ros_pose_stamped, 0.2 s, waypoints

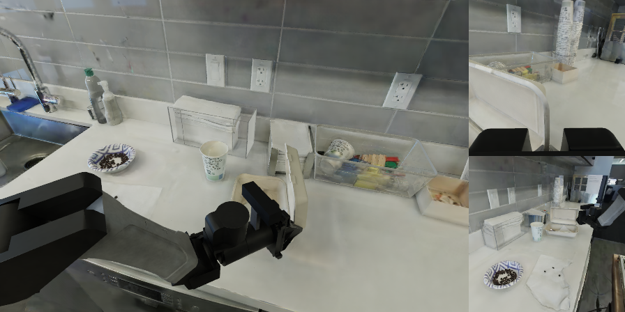R 415 -409 96, 72 -69 -5, -68 -73 10, 6. Camera 53 -374 564, 75 24 -62, 32 -95 2
pose: {position: {x: 0.4151, y: -0.4091, z: 0.0958}, orientation: {x: 0.684, y: -0.235, z: 0.628, w: 0.287}}
gripper: {position: 0.0058}

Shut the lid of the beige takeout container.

gripper: {position: 0.0297}
